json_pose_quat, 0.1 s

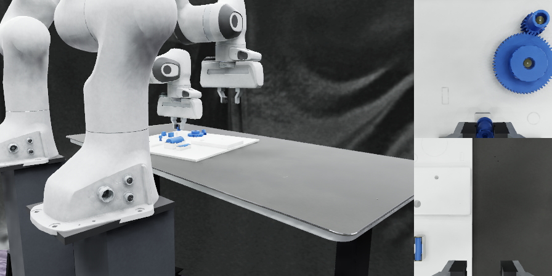R 450 -121 169, 0 0 -100, 17 -99 0, 27. L 517 204 48, -4 0 -100, 17 -99 0, 13. Camera -312 -802 235, 69 70 -18, 72 -70 0
{"right": {"position": [0.450, -0.121, 0.169], "rotation": [0.000, -0.996, -0.086, 0.000], "gripper": 0.027}, "left": {"position": [0.517, 0.204, 0.048], "rotation": [0.001, -0.996, -0.084, 0.020], "gripper": 0.013}}

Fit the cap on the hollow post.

{"right": {"rotation": [0.000, -0.996, -0.087, 0.000], "gripper": 0.028}, "left": {"position": [0.508, 0.204, 0.037], "rotation": [-0.003, -0.996, -0.084, 0.039], "gripper": 0.000}}
